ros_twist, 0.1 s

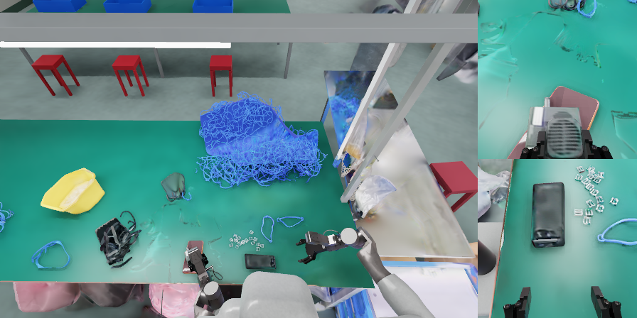R 350 -202 110, 0 69 -72, 100 1 0, 69. L 336 289 61, 74 41 -53, 49 -87 1, 41. Camera -45 72 1249, 64 1 -77, 2 -100 0

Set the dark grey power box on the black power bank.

right_twist: {linear: {x: 0.000, y: 0.000, z: 0.000}, angular: {x: 0.00, y: 0.00, z: 0.00}}
right_gripper: {position: 0.070}
left_twist: {linear: {x: 0.013, y: -0.018, z: 0.110}, angular: {x: 0.07, y: 0.02, z: -0.15}}
left_gripper: {position: 0.021}
